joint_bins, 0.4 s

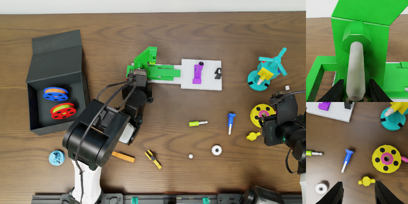R joints -16 52 50 -56 -16 -22, 234 -270 212, 56 11 -82, 19 -98 0, 33. L joints -27 119 35 65 -22 -6, 435 103 68, 95 -6 -30, -7 -100 -2, 24. Camera 42 40 915, 33 2 -94, 0 -100 -2

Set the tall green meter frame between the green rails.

128 128 128 128 128 128 93 128 128 129 127 127 129 0
